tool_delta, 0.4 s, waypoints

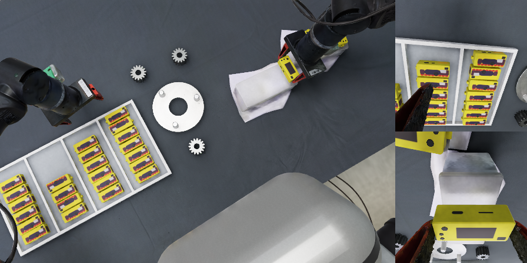R 217 802 297, -24 96 -12, 45 0 -89, 60. L -259 783 188, 12 99 4, 80 -12 59, 86. Camera 919, 0 98 18, 100 0 0

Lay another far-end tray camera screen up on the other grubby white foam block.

R500500500500500500487 L478429572514504513501
